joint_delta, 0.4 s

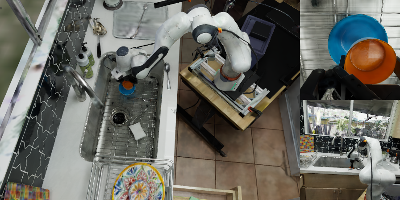R joints -48 37 10 -102 -6 138 -78, 510 -411 116, 0 2 -100, -67 74 2, 74. Camera 951 300 1492, -31 -34 -89, -75 66 0

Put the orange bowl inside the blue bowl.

R501535492521487524493460
